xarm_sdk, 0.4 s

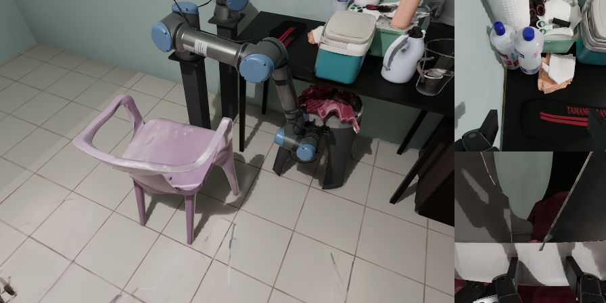R 670 -105 -286, 1 97 -23, -100 1 0, 48. L 370 264 447, 50 4 -86, 1 -100 -4, 87. Camera 755 -1327 787, -30 59 -75, 90 43 -3
right.set_servo_cartesian([670.1, -104.5, -285.8, 179.3, 76.6, -91.2])
right.set_gripper_position(469)
left.set_servo_cartesian([370.1, 264.0, 447.1, -177.6, -30.0, -0.5])
left.set_gripper_position(845)

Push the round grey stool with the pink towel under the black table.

right.set_servo_cartesian([670.4, -99.6, -285.7, 179.1, 76.7, -91.3])
right.set_gripper_position(465)
